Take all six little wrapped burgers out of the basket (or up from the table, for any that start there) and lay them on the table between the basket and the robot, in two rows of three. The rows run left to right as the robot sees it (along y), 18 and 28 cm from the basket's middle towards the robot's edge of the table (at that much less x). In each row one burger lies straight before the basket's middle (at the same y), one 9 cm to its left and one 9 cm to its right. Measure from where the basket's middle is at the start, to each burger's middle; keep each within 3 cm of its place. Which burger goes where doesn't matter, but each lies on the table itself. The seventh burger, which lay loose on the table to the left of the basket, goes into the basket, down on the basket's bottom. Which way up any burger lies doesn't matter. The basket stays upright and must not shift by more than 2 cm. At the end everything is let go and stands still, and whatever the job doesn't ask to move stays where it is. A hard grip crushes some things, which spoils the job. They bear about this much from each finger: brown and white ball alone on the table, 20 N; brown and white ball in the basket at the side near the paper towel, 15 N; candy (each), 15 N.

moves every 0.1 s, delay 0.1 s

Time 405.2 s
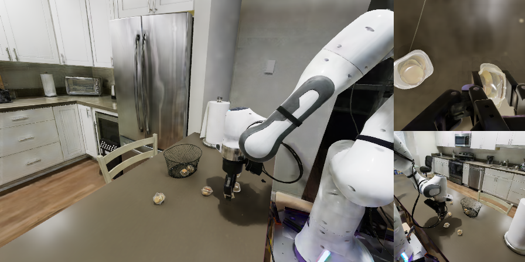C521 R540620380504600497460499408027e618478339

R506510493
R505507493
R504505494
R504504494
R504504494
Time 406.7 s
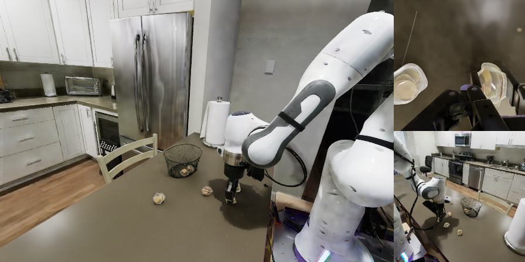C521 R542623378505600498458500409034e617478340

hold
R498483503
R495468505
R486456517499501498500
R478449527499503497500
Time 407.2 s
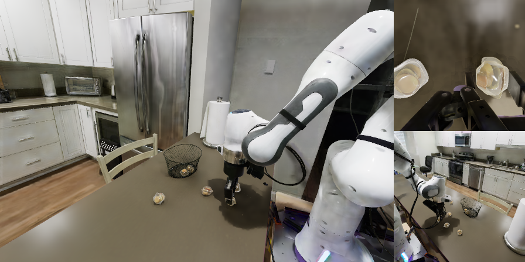C521 R540620378504600498458500409041e618478339

R474455536499505496500
R473464540499506495500
R474474541498507494500
R481485532498506493500
R479489533498506492500
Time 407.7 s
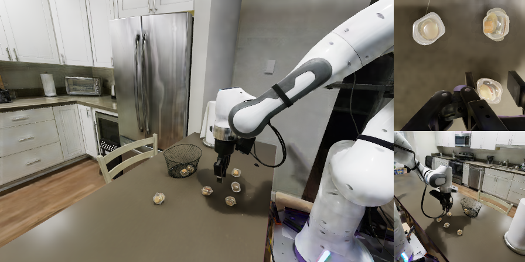C521 R531604389504600498454500411041e619479339

R477489535498507492500
R474486539498508492500
R479489533497507493500
R478489535497507493500
R477489536498507492500
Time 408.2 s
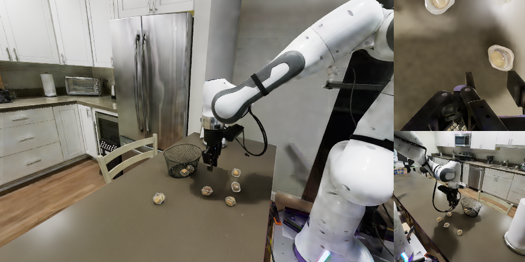C521 R522599399507600497447501415041e609478346

R473486540498508492500
R478489534498507493500
R477493536498507493500
R476496538498507492500
R472496542498508492500
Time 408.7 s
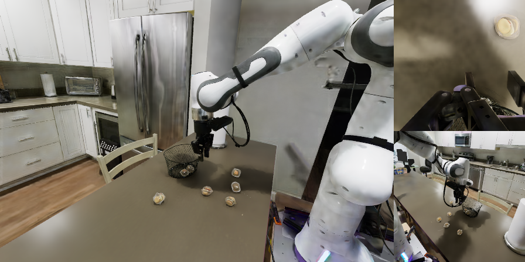C521 R513594409511599495441502419041e599480353

R477498535498507493500
R477507536498506493500
R477514537498506493500
R477518538498507493500
R478525536498506493500
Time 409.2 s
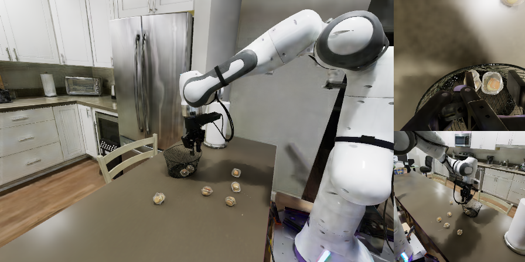C521 R504594420514599493436504424041e588484362

R482529533498506493500
R487529528498505494500
R494527520499503495500
R499523515499502496500
R502518511500502497500
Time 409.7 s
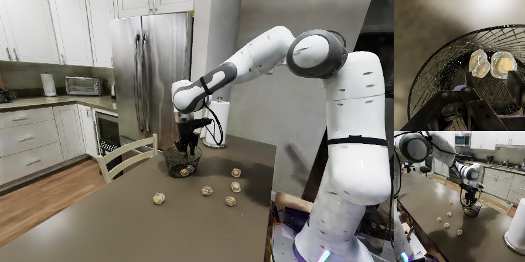C521 R498603427517598491432505427041e578490371

R503515510
R503513510
R503513509
R504514509
R505514508
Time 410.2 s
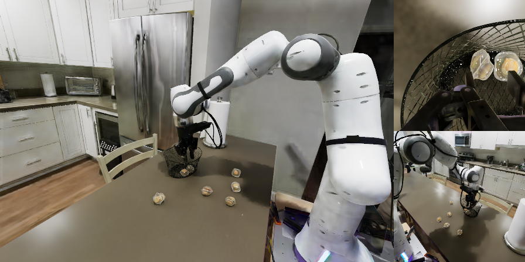C521 R498608428518598490432505427041e576492373

R505514508
R506511507
R506508507
R506506507
R506505507
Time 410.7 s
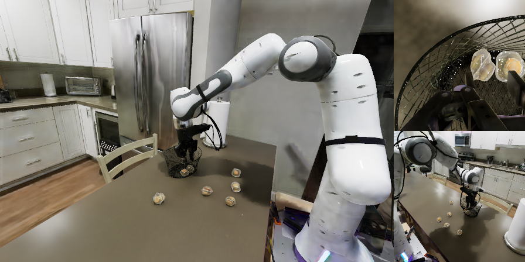C521 R498611428519598490432505427041e575493373

R506505507
R506505507
R505505506
R503504504
R501502502
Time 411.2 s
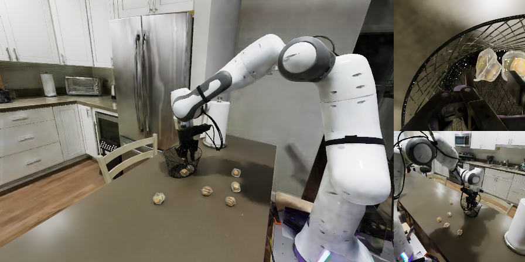C521 R499612430519598490431507428041e575493374

hold
hold
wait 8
R498501497500499500490
R497503494500499500490
R498505495500500500493
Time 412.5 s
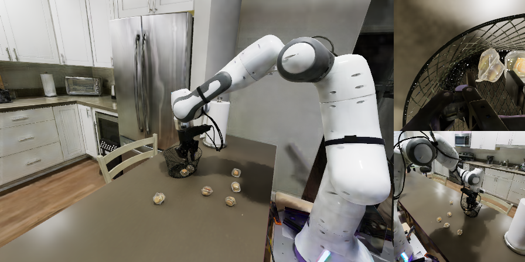C521 R499612430520598490431507428034e575493374

R500507496
R502510497
R503512497
R503513497
R503513498
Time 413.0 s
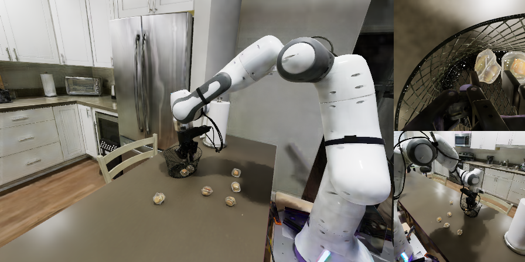C521 R499614429519598491431507428031e574494374

R503513498
R504512498
R505511499
R505510499
R506510500
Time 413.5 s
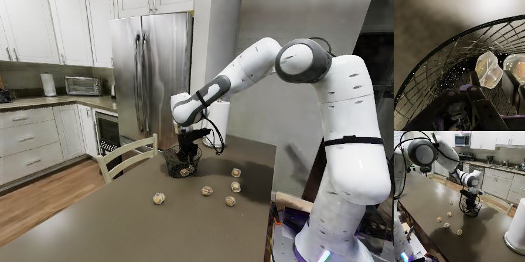C521 R499617429519598490431507428031e574494375

R506510501
R506510501
R506510502
R506511502
R506511501
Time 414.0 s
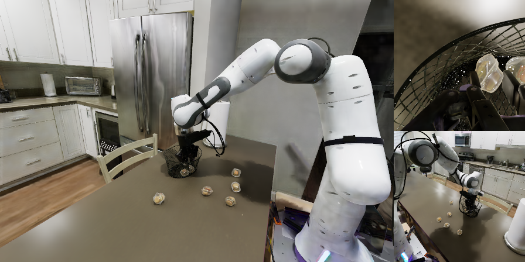C521 R500619428519598490431507428031e573495375

R506511501
R506511501
R506509501
R505508501
R505506501
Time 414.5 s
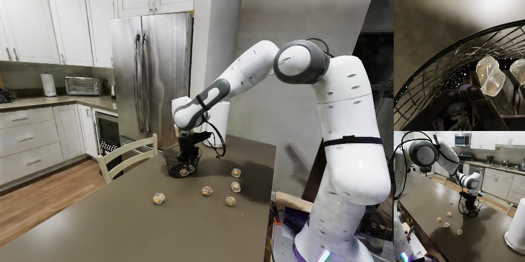C521 R500621428519598491431507428031e573495375

R505506501
R505505501
R504505501
R504504501
R503503501
R501502501
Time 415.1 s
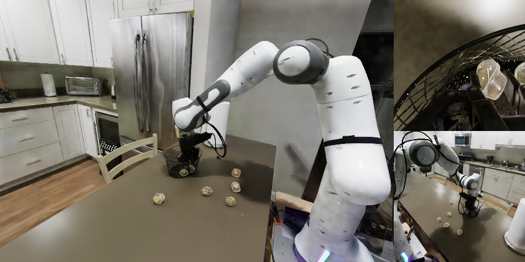C521 R501622428520598490431507428031e573495376

hold
hold
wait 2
R500499500500499500495
R500499500500499500495
hold
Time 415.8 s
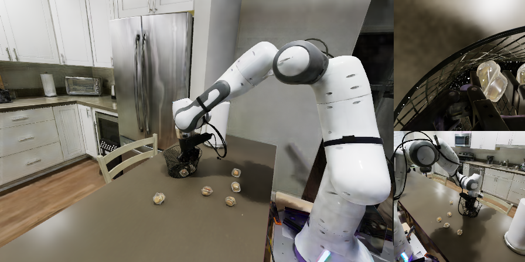C521 R501622429520598490431507428030e573495376

hold
R499498500
hold
R498477500
R496456501
R490438504
R486426505
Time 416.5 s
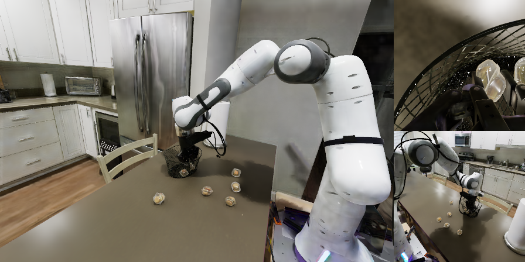C521 R500618430519598491431507428026e574494375

R489444502
R494466498
R498488495497500498500
R501498494497500498500
R500500494497500498500
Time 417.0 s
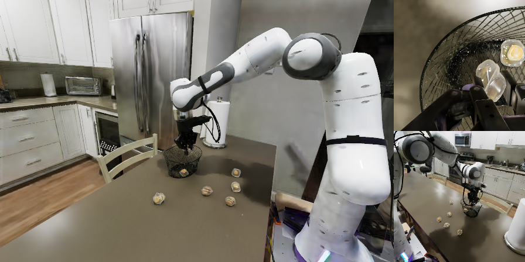C521 R497601432518598493431508428026e577491372

R500500494497499498500
R498499495497499499500
R497499497
R497499498
R498500499
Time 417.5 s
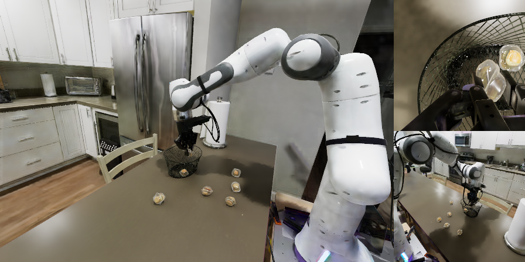C521 R497601431520598491432507427026e576492373

hold
hold
hold
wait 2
R516483491
R531467482
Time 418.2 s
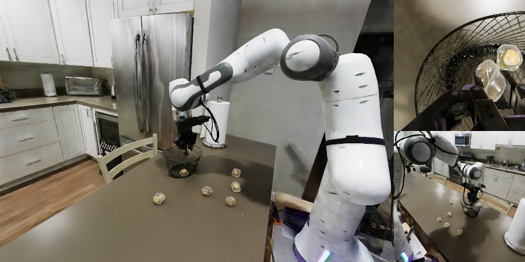C521 R497601431520597490432506427026e577492372

R542462476
R550463471
R544474475
R545494475
R546511476
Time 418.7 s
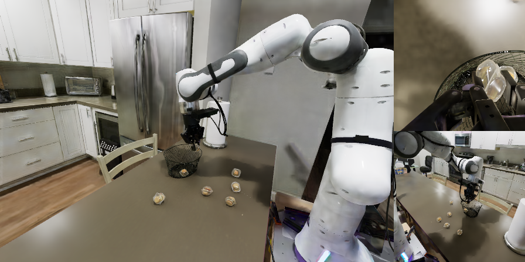C521 R506590424520597489432506427026e585486366

R536516482
R533525484
R530530485502501502500
R532536484502501503500
R527529488502501503500
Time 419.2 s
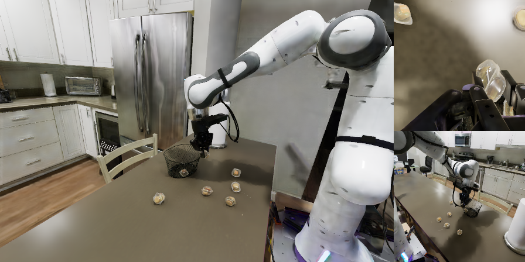C521 R517597417522597488432507427026e591482361

R527531488503501503500
R526531488503501503500
R526532488503501503500
R524530490503501503500
R520526493503501503500
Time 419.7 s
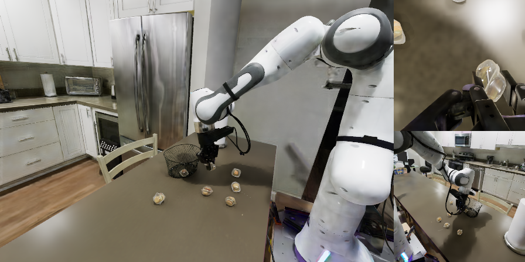C521 R524610412522597488432507427026e593482360

R516522496503501503500
R512518498503501502500
R510516499503500502500
R508515500503500502500
R507514501502500502500
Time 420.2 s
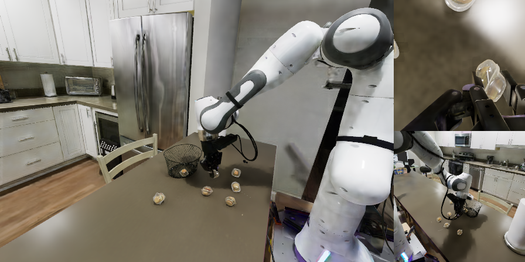C521 R528616410522597488432506427026e593482360

R507514501
R507514502
R506514502502501502500
R506512502503501502500
R505509502503500502500
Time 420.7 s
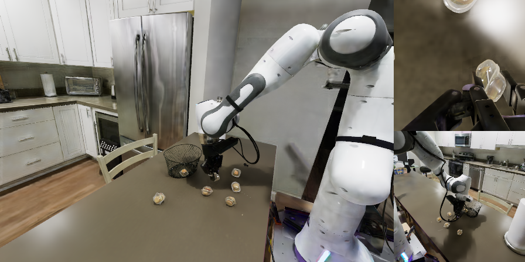C521 R529620409521597488432506427026e592482361

R505506502
R505504503
R504504503
R504504503
R505503502
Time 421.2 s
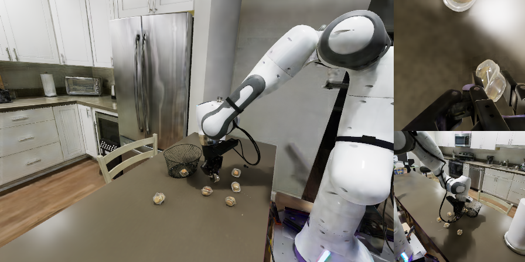C521 R529621410520597489431506427026e591482361

R505501502
R503499501
R502497500
R500496499
R500497499
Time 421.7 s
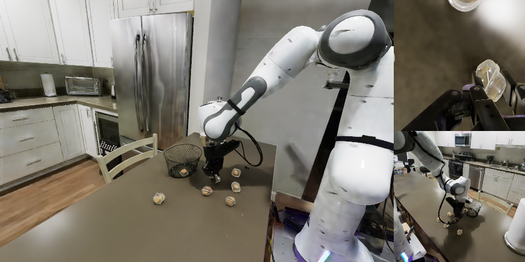C521 R530622410520598490432507427026e592482361

R500498499
hold
hold
hold
hold
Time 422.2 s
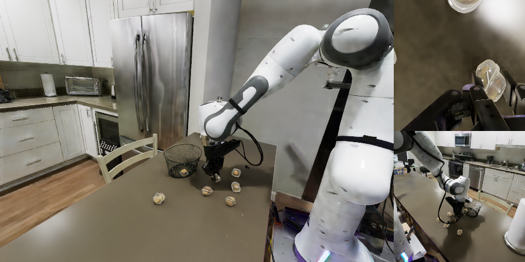C521 R530622410519598491432507427026e593482361

hold
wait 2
R500501500499500499524
R500501500499500499524
R500500500499500499521
R500500500499500499511
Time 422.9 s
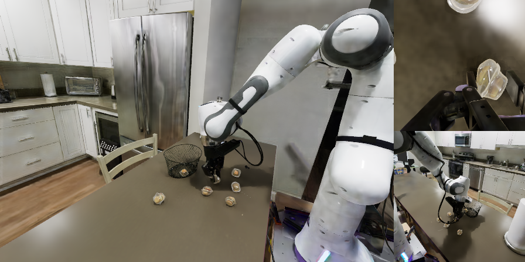C521 R530622410519598491431507428042e593482360

R493478503499501500500
R487456505
R476437509499504502500
R468426510499507505500
R460430510498509507500
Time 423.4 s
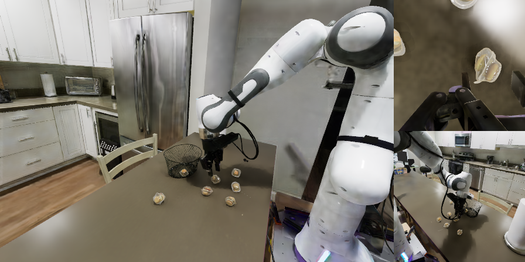C521 R527612412520598491430507429049e595481359

R456439510497510507500
R452460511497510507500
R449478512496509506500
R458493509496507504500
R457507510495506503500
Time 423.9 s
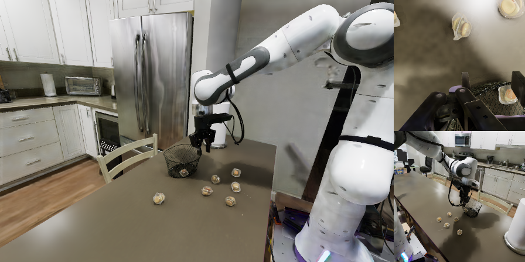C521 R513592418510599490423501437049e596481358

R455516511495507504500
R450520513496507504500
R458516510497505504500
R461521509498505504500
R465524507498505505500
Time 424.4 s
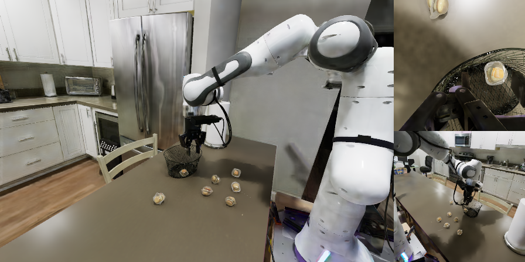C521 R501597421507599486418498442049e587485365

R469523505498504505500
R475524503499503504500
R481522501499502503500
R484520499499502503500
R486517498499501503500
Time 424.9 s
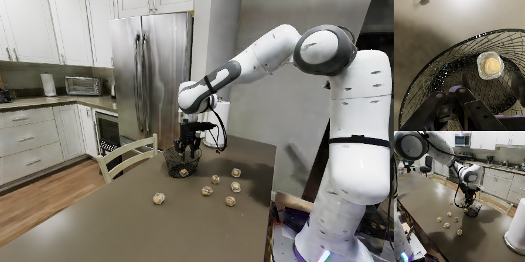C521 R496605423505599485417496445049e582488369

R487514498499501503500
R487513497500501503500
R488512497500501503500
R489512497
R490512497
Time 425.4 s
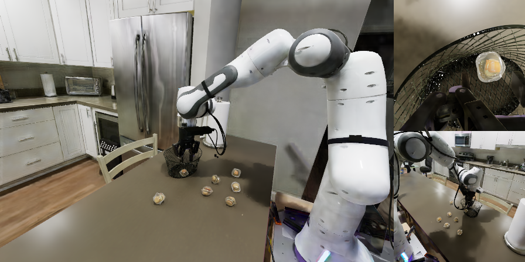C521 R495609423505599485417495445049e579490371

R491510497
R491507497
R491504496
R492503496
R492502497
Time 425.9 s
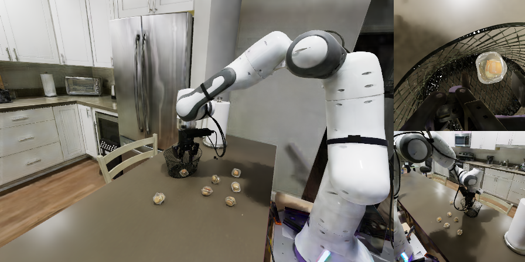C521 R494612423505599484417495445049e578490371

R492502497
R494503497
R497503498
R500502500
hold
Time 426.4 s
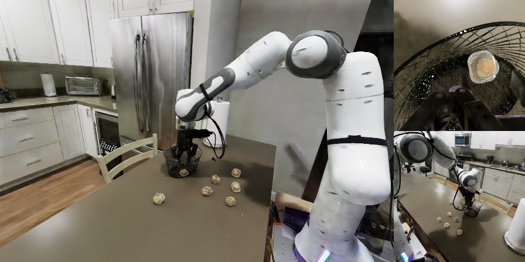C521 R492612422502599484416493446049e578490371

hold
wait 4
R500501500
R501503500
R501505499
R501508499
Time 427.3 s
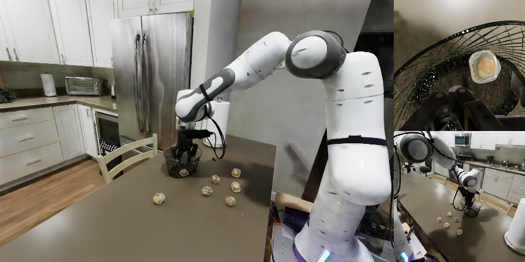C521 R492612422502599485416493446049e578490371

R500509499
R500510499
R499510499
R499510499
R499509499
